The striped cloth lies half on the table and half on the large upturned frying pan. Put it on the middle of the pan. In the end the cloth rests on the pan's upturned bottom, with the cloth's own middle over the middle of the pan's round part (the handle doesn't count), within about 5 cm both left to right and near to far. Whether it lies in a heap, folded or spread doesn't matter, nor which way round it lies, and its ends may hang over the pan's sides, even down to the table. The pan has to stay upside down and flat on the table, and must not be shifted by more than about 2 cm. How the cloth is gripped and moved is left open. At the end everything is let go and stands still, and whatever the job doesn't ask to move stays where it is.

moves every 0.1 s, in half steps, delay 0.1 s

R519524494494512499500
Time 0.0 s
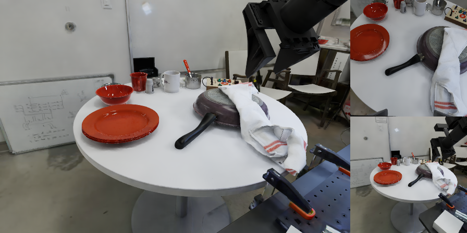C528 R545526350473570566592498539074

R538546486488524501500
R538552482486524501500
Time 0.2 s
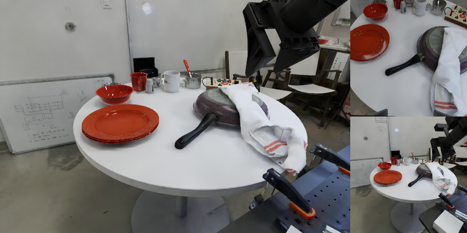C528 R545526350473569567593499538074

R553576477480532498500
R559588476476536496500
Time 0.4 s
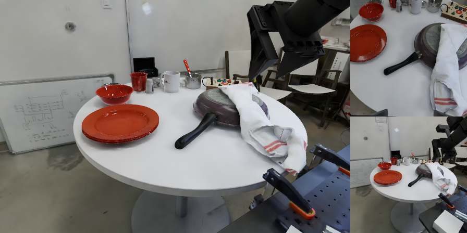C528 R547528349476570567594501533074

R555580477478532496500
R557578476478536496500
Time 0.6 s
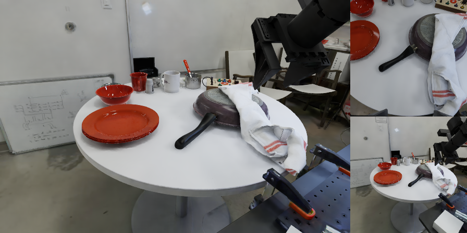C528 R550533348481574565597502526074

R561582474478538498500
R555576475480534498500
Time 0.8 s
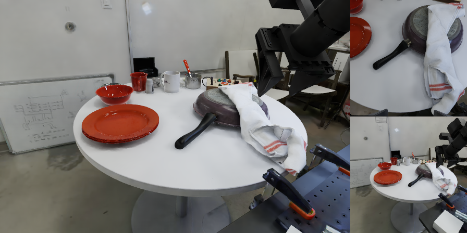C528 R554537347486576563598503518074

R557578474478534498500
R557582472478536498500
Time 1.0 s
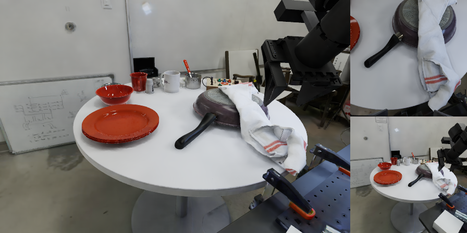C528 R557541346491579561599504510074

R551576471478532496500
R551580469476534496500
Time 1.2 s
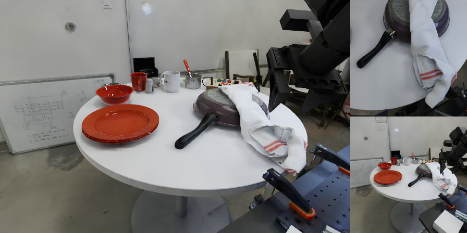C528 R561545344496581559600504502074

R551580471476534496500
R553584469474532495500
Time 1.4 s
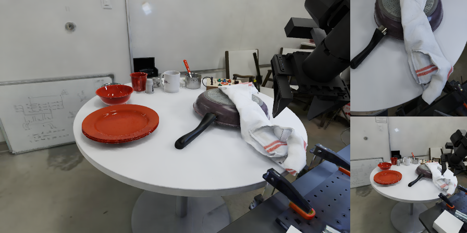C528 R564548344500582557600504495074

R539570472478524496500
R533562473480520496500
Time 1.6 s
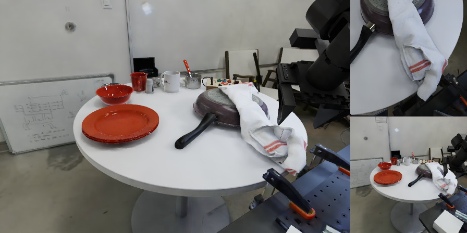C528 R567552342504585553599504487074

R531560473482518496500
R533562471480520496500
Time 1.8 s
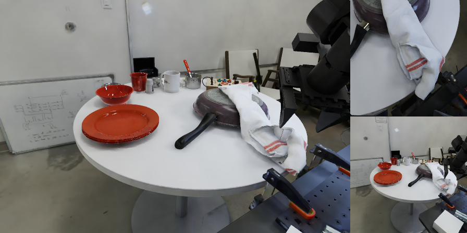C528 R568554342505585552599504484074

R531560471480518496500
R527556473482516496500
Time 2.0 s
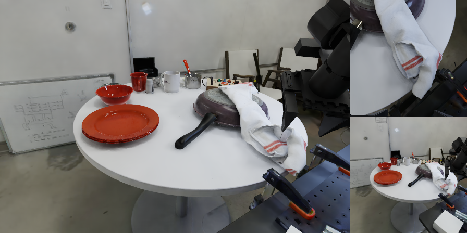C528 R570556342507586550598503480074

R525554472482514496500
R525552472482512496500
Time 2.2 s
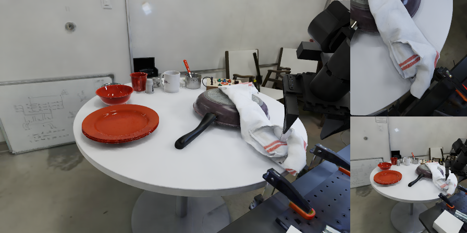C528 R571557341509587549597503477074

R525552472482514496500
R523550472484512496500
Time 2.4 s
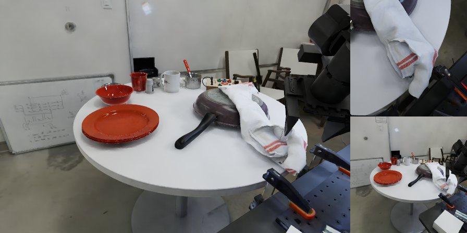C528 R572558341510587548597503475074

R519546472484510496500
R517542474484508496500
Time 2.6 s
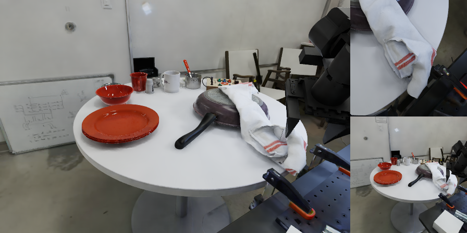C528 R573559341510588547596503474074

R515538475486506497500
R515538475486506497500
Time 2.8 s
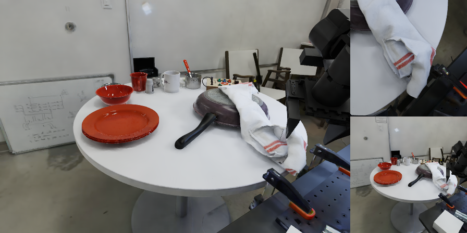C528 R573560341511588546596503473074

R515536475486506497500
R515536475486506497500
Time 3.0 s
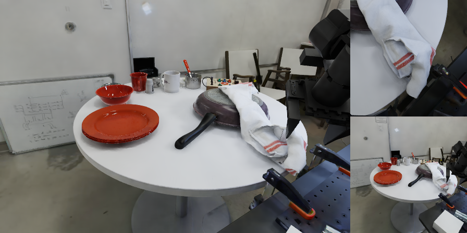C528 R573560341511588546596503473074

R510530479488504497500
R505518486492502497500
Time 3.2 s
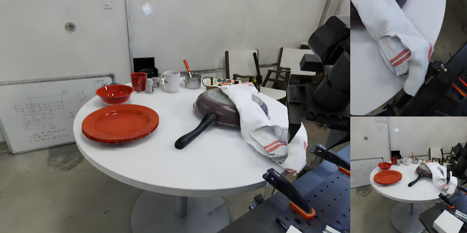C528 R574563339512590543596501471074

R503508492
R502502496
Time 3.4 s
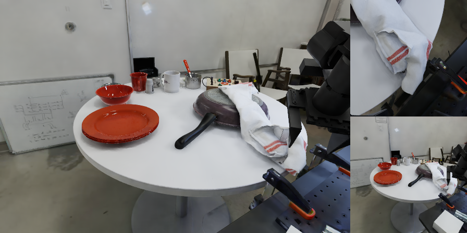C528 R575564338513590541596500471074

hold
hold
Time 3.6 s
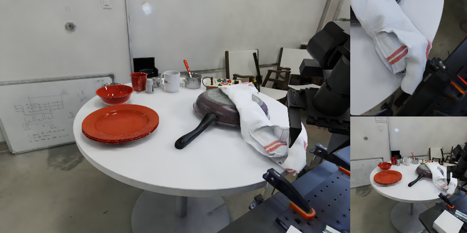C528 R575564338513590541596499471074

R501524512486504495500
R499548528475508489500
R500556540473510489500
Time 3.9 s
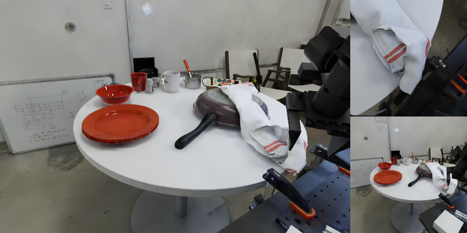C528 R575568337515593535595496469074

R499536554485510490500
R495510552499506494500
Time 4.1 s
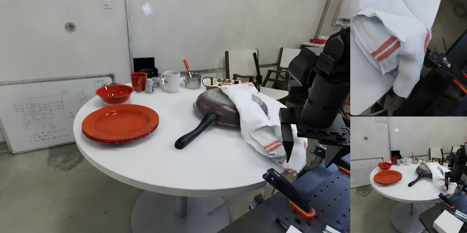C528 R576575338520595523594489467074

R495508546
R496508540506500499500
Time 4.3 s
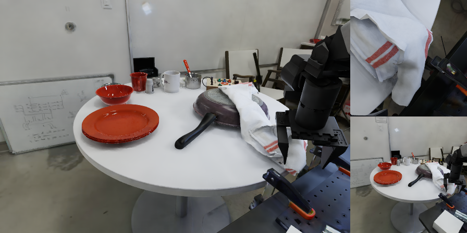C528 R577577340522596519593486465074

R496512540506498499500
R494504536506498499500
